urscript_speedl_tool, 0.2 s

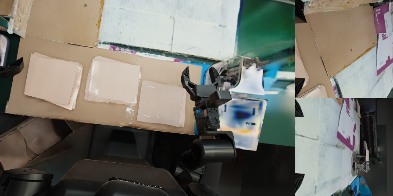R 292 612 130, -1 31 95, 100 2 1, 94. L -362 624 160, 46 64 61, 84 -10 -53, 93. Camera 808, 15 99 0, 99 -15 0

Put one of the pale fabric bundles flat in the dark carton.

speedl(in_tool([0.000, 0.000, 0.000, 0.00, 0.00, 0.00]), a=5) # right
rq_move(0) # right
speedl(in_tool([-0.053, 0.016, 0.161, -0.35, -0.57, -0.46]), a=5) # left
rq_move(54) # left
